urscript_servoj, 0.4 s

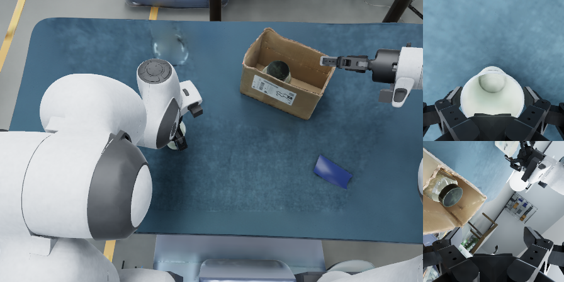R joints 5 7 -25 -133 79 102 50, 536 -208 264, 32 89 -33, -48 45 75, 85. L joints 3 9 -11 -149 4 158 4, 432 181 61, 0 0 -100, -87 -49 0, 85. Camera 20 60 1041, 37 1 -93, 0 -100 -1
servoj([0.0847, 0.1218, -0.4339, -2.3162, 1.3838, 1.7873, 0.8721]) # right
rq_move(0) # right
servoj([0.0530, 0.1554, -0.1963, -2.6048, 0.0666, 2.7583, 0.0648]) # left
rq_move(1) # left

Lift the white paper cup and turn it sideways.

servoj([0.0847, 0.1218, -0.4339, -2.3150, 1.3838, 1.7880, 0.8721]) # right
servoj([0.0421, 0.1608, -0.1902, -2.5966, 0.0701, 2.7543, 0.0582]) # left
